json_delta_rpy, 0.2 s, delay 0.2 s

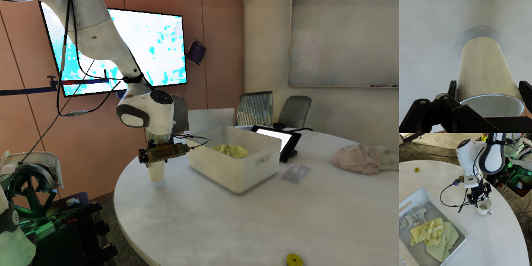R 465 203 107, 3 50 -87, -100 10 2, 78. Camera 225 -549 473, 50 81 -30, 84 -54 -6

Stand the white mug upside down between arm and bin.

{"arm": {"position": {"x": 0.2, "y": -4.1, "z": -13.0}, "rotation": {"roll": 0.2, "pitch": 0.0, "yaw": -0.5}, "grip": 0.43}}
